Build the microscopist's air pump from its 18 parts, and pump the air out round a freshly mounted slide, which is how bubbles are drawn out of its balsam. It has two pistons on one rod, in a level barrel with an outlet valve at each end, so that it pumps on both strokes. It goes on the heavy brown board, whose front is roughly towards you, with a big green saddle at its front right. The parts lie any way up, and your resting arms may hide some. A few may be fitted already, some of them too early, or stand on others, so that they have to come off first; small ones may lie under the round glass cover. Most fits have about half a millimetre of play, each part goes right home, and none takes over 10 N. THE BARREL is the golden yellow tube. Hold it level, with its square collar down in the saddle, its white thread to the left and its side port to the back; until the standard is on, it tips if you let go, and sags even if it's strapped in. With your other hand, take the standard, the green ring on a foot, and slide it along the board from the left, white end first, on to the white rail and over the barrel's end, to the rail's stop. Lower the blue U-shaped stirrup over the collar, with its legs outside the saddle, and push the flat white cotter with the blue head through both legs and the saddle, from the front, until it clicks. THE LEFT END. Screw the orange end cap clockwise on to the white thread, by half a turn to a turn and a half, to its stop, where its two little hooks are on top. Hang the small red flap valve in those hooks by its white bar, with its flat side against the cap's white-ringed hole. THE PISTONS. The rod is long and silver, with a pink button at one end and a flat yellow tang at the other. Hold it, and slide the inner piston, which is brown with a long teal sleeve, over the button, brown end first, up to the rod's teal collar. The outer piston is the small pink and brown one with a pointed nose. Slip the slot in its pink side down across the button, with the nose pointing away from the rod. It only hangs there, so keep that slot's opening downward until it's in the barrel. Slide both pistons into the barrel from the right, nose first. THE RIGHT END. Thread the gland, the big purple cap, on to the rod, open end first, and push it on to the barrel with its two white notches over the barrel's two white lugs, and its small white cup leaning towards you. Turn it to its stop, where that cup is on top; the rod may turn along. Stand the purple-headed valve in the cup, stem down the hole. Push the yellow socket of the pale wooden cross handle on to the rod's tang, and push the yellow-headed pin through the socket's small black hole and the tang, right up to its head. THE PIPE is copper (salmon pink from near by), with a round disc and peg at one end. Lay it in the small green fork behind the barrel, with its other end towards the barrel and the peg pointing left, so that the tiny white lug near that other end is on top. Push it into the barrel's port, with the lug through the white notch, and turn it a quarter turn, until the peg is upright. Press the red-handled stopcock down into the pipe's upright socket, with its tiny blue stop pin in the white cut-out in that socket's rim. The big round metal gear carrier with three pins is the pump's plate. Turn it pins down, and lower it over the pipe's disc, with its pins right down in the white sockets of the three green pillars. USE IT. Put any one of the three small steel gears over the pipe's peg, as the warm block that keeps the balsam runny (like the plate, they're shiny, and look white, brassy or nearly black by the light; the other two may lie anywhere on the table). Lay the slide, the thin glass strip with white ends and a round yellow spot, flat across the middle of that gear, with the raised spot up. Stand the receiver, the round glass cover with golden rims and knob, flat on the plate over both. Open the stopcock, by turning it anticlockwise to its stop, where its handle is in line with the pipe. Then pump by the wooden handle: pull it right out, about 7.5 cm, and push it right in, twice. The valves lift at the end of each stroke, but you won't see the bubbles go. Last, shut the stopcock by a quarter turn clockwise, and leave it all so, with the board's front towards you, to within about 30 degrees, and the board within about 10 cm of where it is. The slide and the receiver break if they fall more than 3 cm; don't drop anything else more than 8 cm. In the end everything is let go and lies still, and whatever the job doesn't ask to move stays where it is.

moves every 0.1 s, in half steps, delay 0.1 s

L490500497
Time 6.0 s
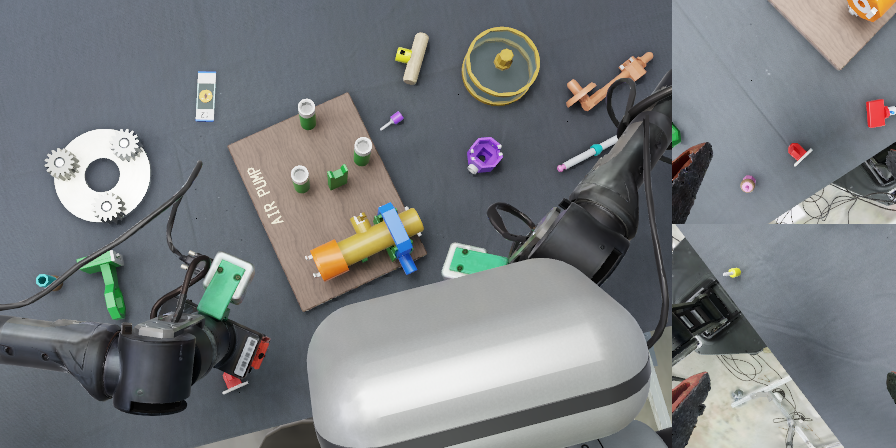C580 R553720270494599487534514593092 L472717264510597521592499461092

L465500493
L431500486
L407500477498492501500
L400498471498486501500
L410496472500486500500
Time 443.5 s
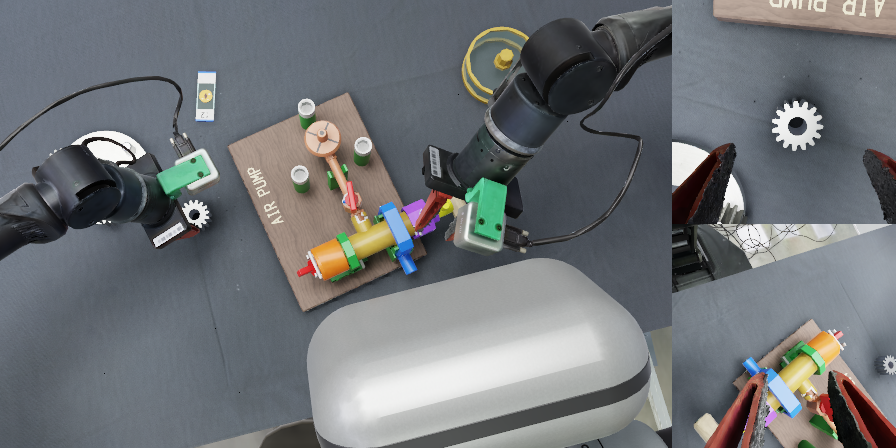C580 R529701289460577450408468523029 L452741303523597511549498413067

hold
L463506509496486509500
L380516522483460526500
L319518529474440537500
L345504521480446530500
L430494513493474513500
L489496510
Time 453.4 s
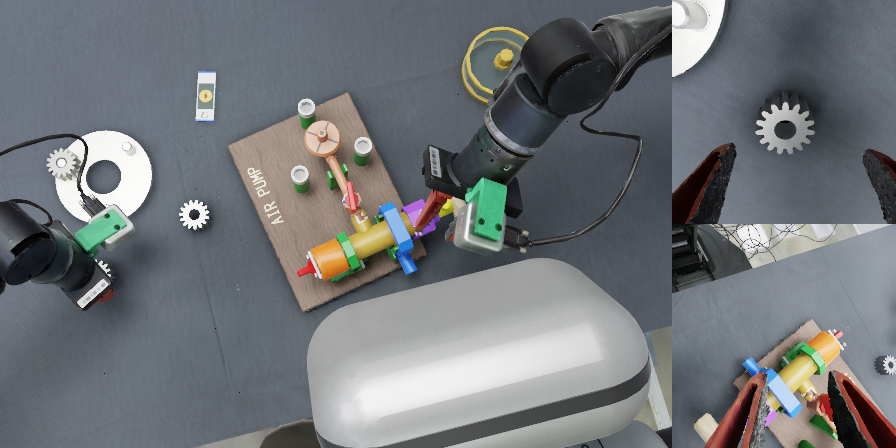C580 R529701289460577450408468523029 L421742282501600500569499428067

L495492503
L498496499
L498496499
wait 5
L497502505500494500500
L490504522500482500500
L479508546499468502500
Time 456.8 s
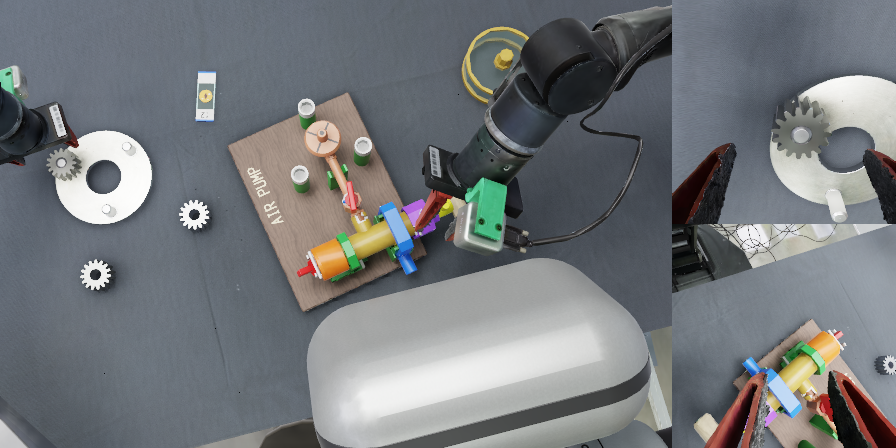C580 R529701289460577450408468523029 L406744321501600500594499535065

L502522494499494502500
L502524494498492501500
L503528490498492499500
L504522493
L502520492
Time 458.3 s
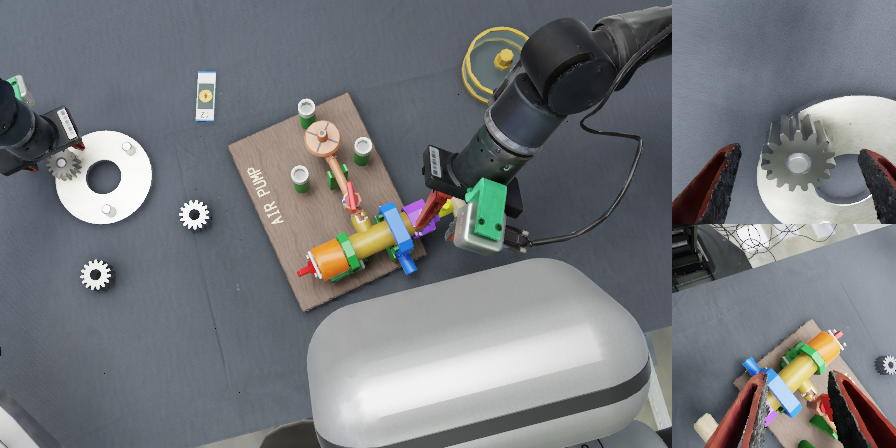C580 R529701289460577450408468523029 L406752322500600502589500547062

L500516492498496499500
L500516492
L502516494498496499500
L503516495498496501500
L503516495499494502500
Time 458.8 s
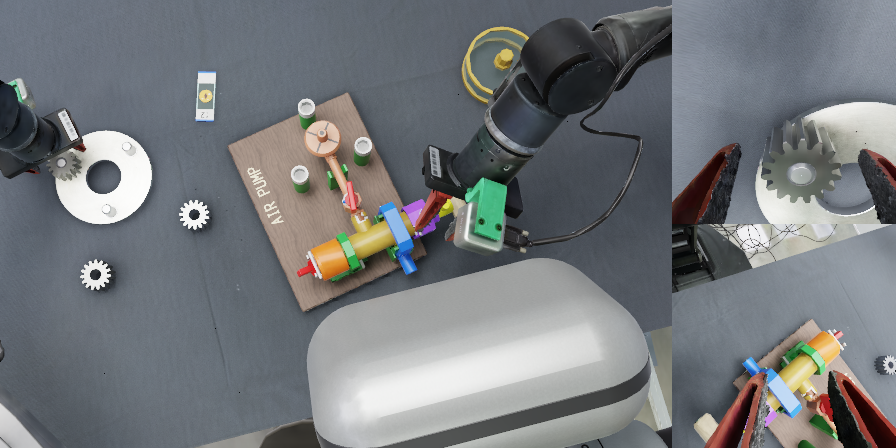C580 R529701289460577450408468523029 L406754321499600501587500548062

L502516494
L502512492
L502508492
L502506494
L500506494
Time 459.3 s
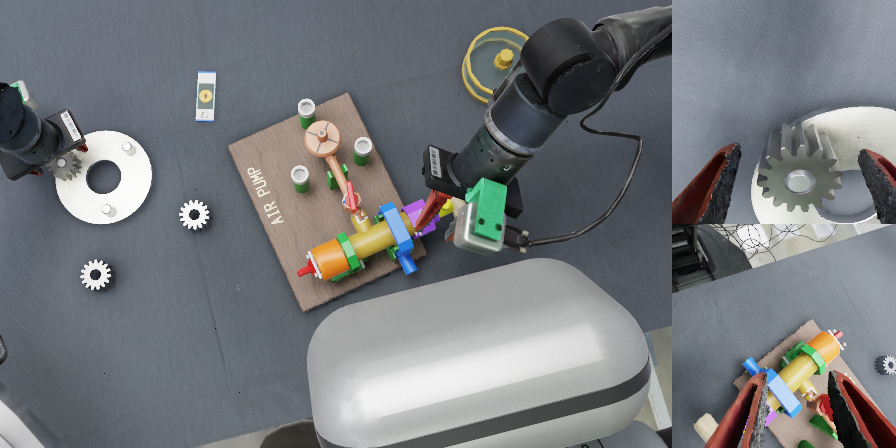C580 R529701289460577450408468523029 L406755321499600502587500550062

L500506494
L501506496
L501504496
hold
hold
L500500500500500500460
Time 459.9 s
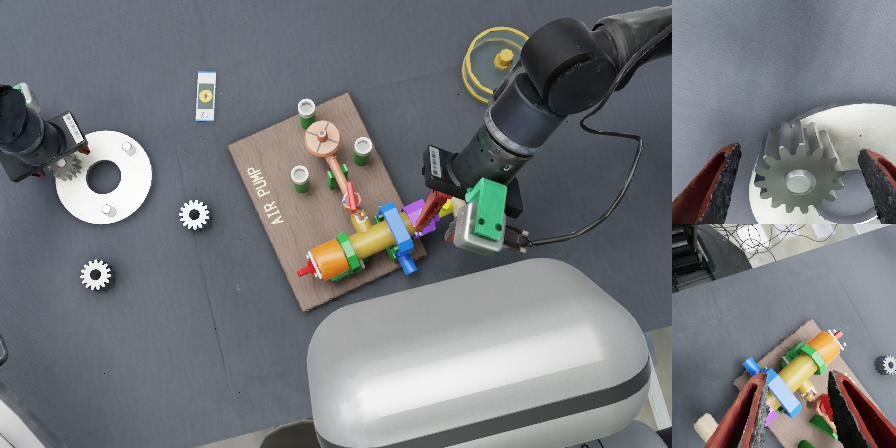C580 R529701289460577450408468523029 L407756321499600501587500550062

L500500500500500500460
L500500500500500500460
L500500500500500500460
L500500500500500500460
L500500500500500500460
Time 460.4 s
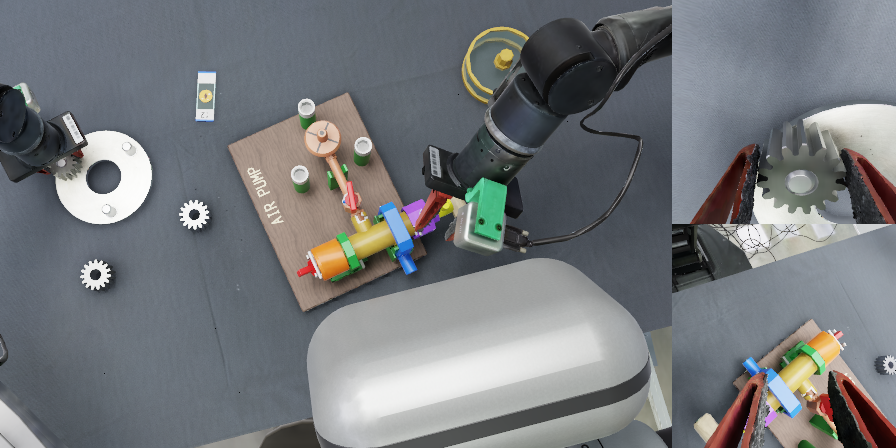C580 R529701289460577450408468523029 L407756321499600501587500550042

L499484502
L499470502
L499462502
L497456503
L496442507
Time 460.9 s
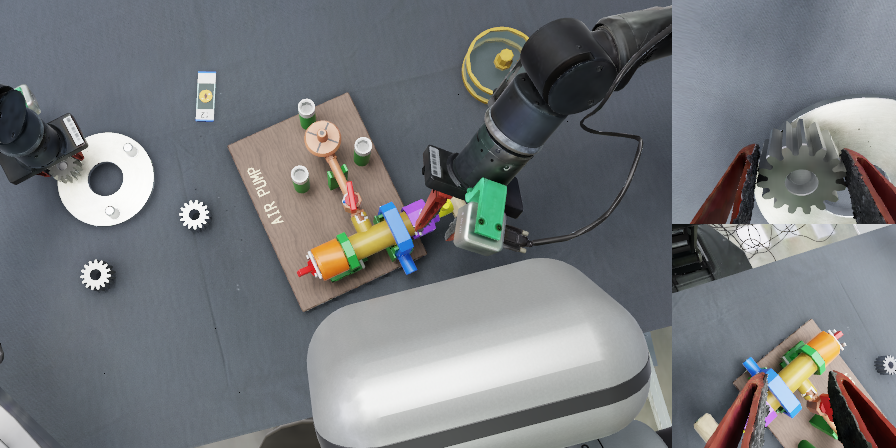C580 R529701289460577450408468523029 L408753319499600500587501550042

L494434509
L493450511
L493470511
L495484505
L495488505
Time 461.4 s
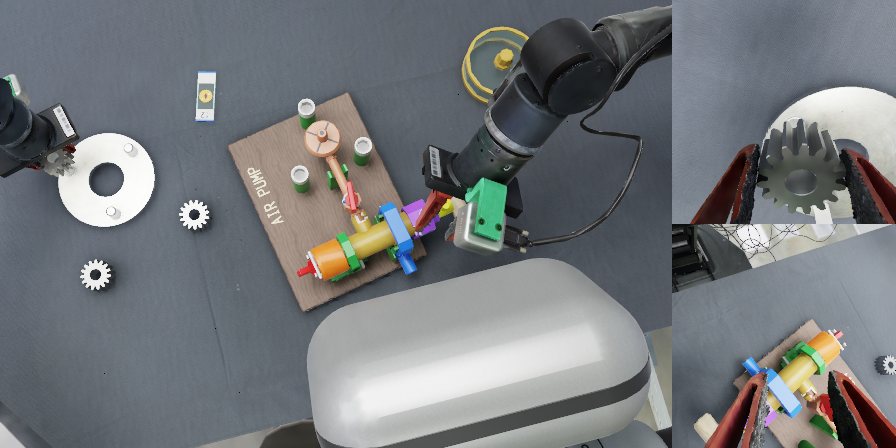C580 R529701289460577450408468523029 L408746320499600501587500550042

L495488505
L495488505
L495488505
L497492503
hold
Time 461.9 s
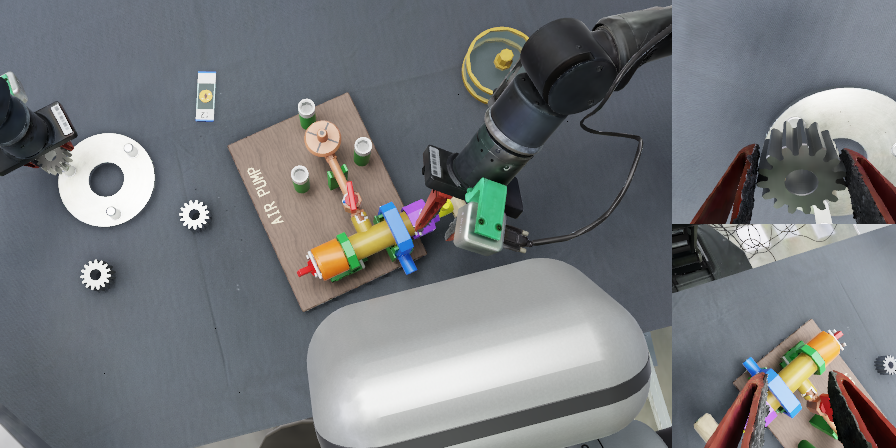C580 R529701289460577450408468523029 L407745320499600501587500550042

hold
hold
L468506481501480498490
L400518439499440498490
L340528394498408499490
L346530387496418501490
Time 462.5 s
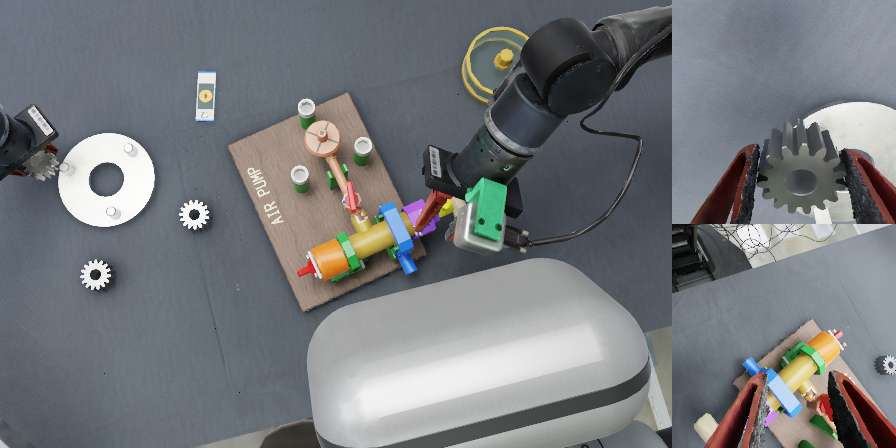C580 R529701289460577450408468523029 L394746313500600502564498576042

L412520425496460501490
L474510472498490501490
L508506502
L509506504
L508506502
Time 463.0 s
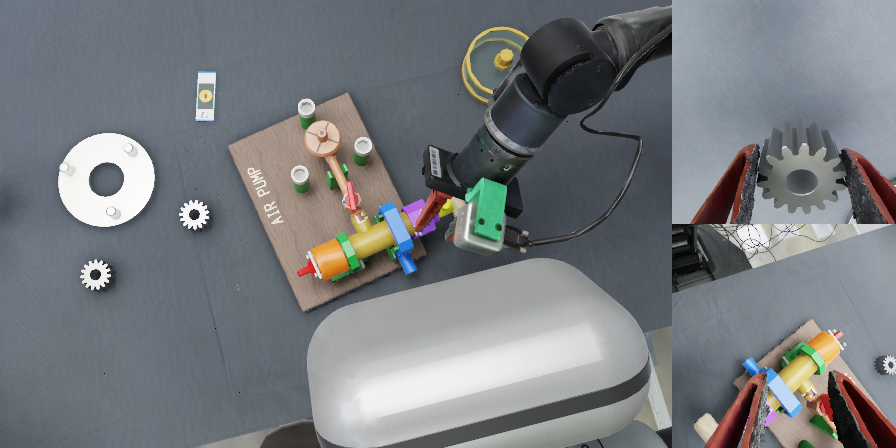C580 R529701289460577450408468523029 L381748303499600499549501587042

L506506502
L504506501
L502504501
L500502500
L500502500
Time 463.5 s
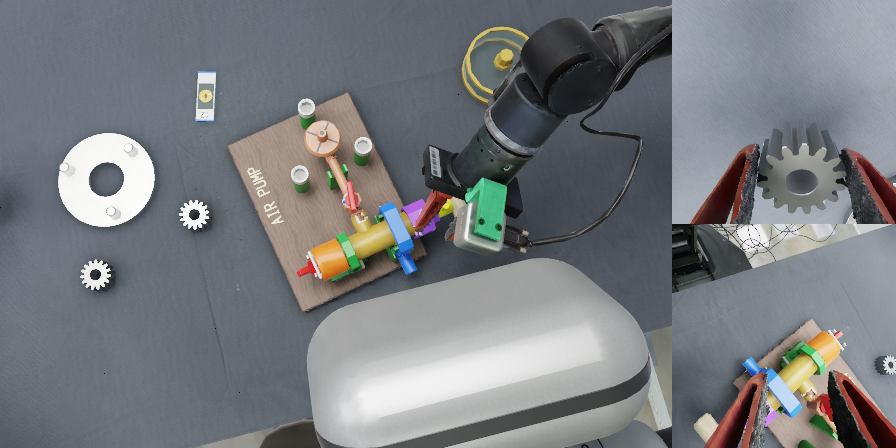C580 R529701289460577450408468523029 L382748303499600499550501587042

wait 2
L500516500
L501546502
L502558501500502500490
L505538497
L505516495
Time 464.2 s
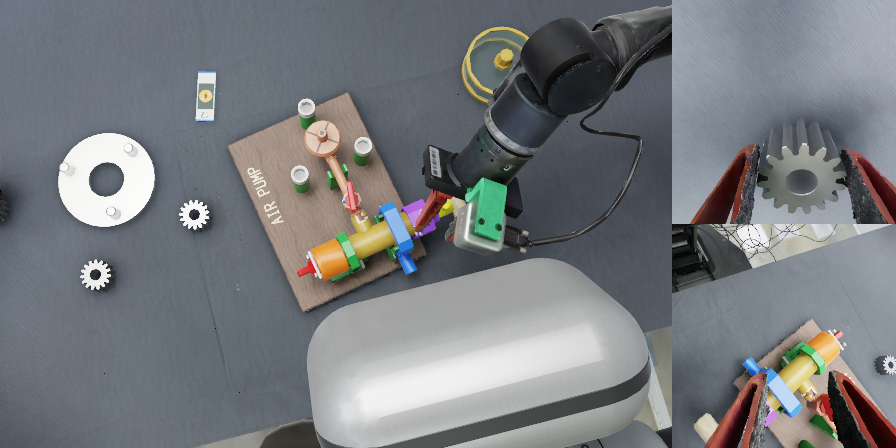C580 R529701289460577450408468523029 L383756303499600500550500587042

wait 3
L498502499
L500504500
L502504501
L501506498
L500506500
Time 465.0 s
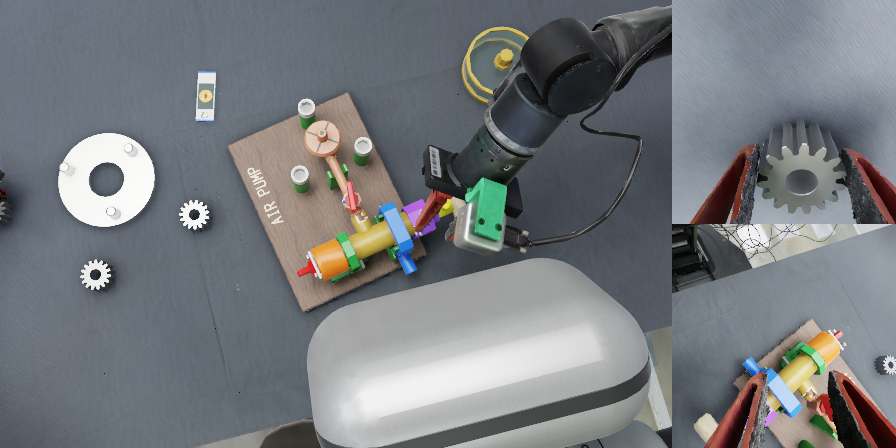C580 R529701289460577450408468523029 L383757304499600500550500586042

L501508498
L501508498
L501508498
L502510499
L502510499
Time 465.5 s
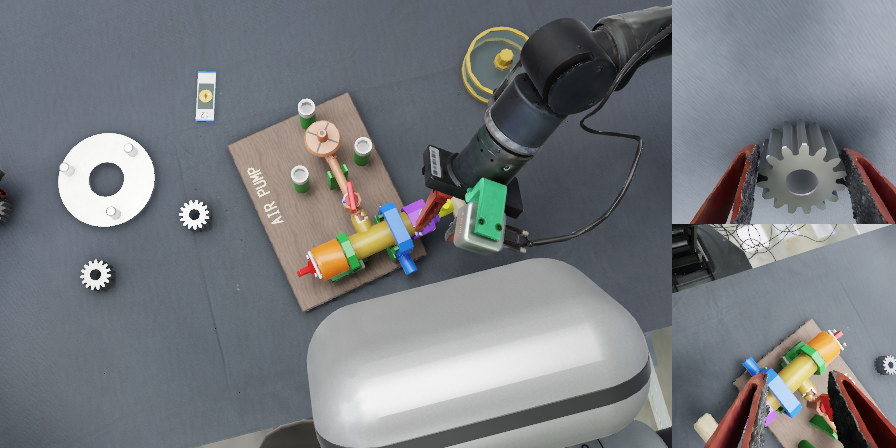C580 R529701289460577450408468523029 L382757304499600500550500587042

L502510499
L500500500
hold
hold
L501504496
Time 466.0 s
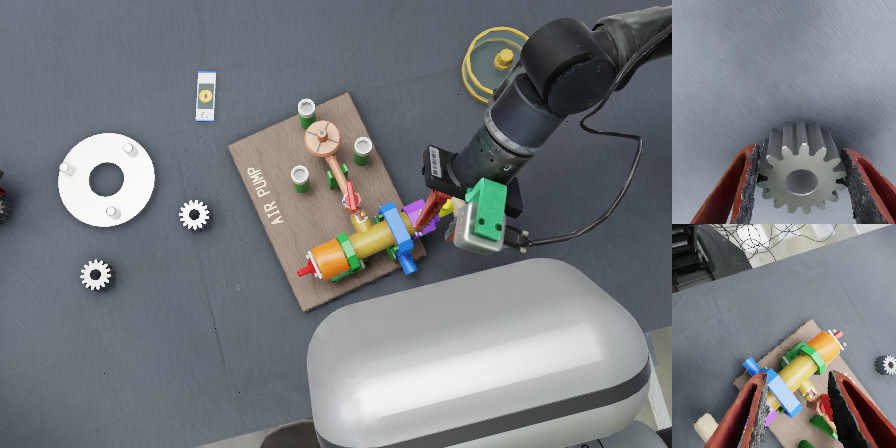C580 R529701289460577450408468523029 L382757304499600501550500586042

L501506496498500499526
L501504496500500500526
L502502499500500500522
hold
hold
hold
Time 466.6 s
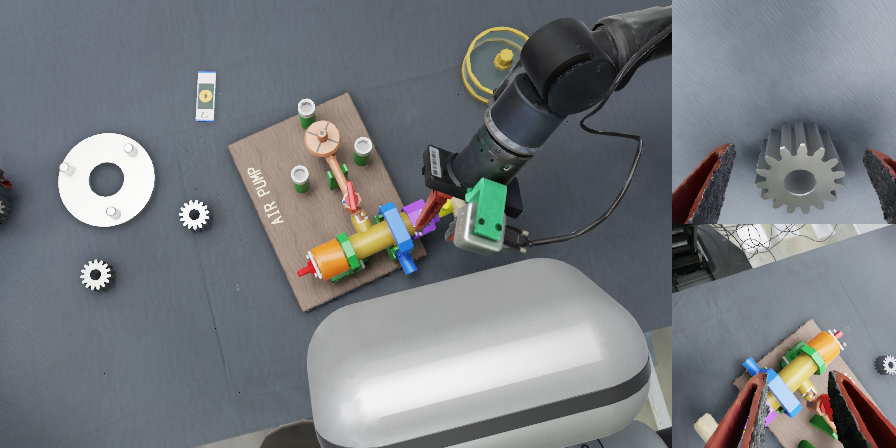C580 R529701289460577450408468523029 L382758305499600501550500586067

hold
L500468500
L500438500
L495412503
L489398503
L491430504
L491468504
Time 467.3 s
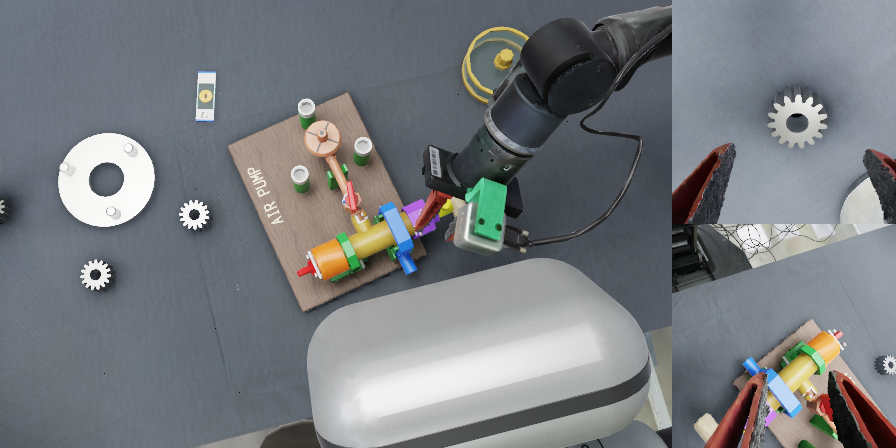C580 R529701289460577450408468523029 L383742304499600501551500586067

L496492501
hold
hold
L517504505499508498500
L555514519498536499500
L603528531498570499500
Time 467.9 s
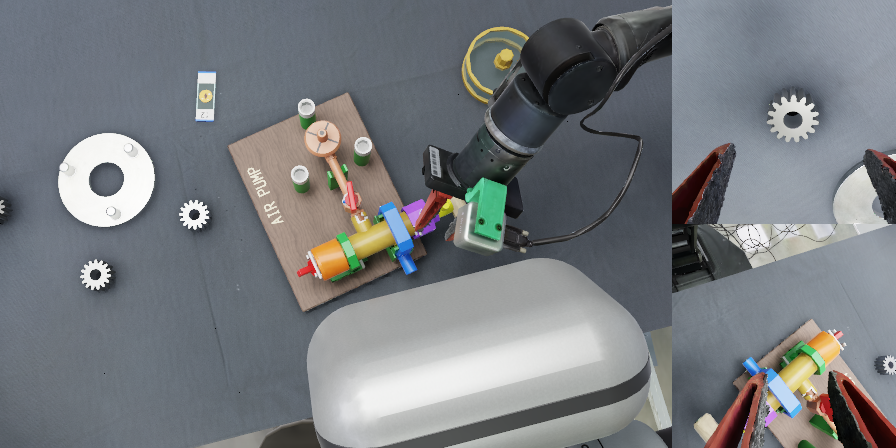C580 R529701289460577450408468523029 L385741305498600501558500582067

L641538539497588497500
L640538535497582497500
L602528523497556497500
L552516507499524498500
L516506500498506499500
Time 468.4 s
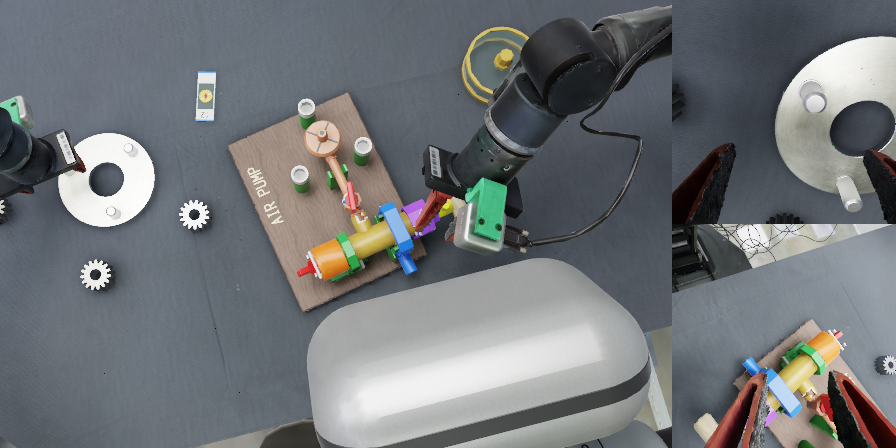C580 R529701289460577450408468523029 L410747312501600500592499539067

hold
hold
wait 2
L498528499
L498574499
L502590494500498500500
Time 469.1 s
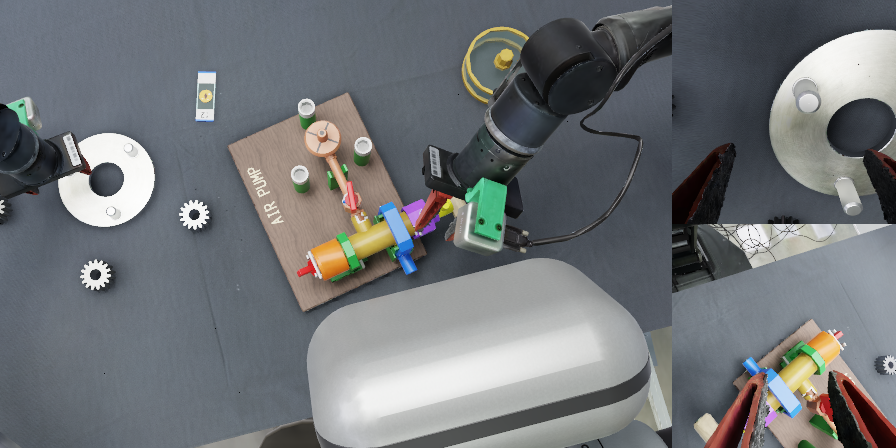C580 R529701289460577450408468523029 L408752313500600500592500539067

L511560490
L510522494
L502504501
L501500504
L501500504
L501500504
L501500504
hold
L499500502500500500460
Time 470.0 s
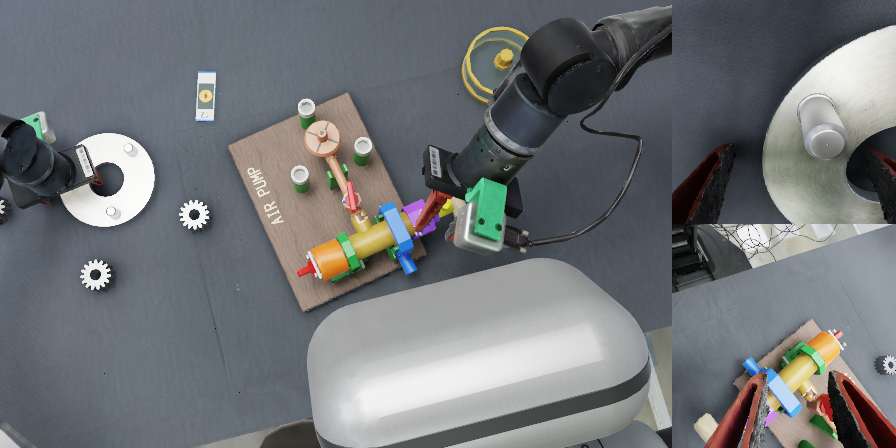C580 R529701289460577450408468523029 L410759311500600499592500540067

L499500502500500500460
L502500501500500500460
L500500500500500500460
L500500500500502500460
L500500500500500500460
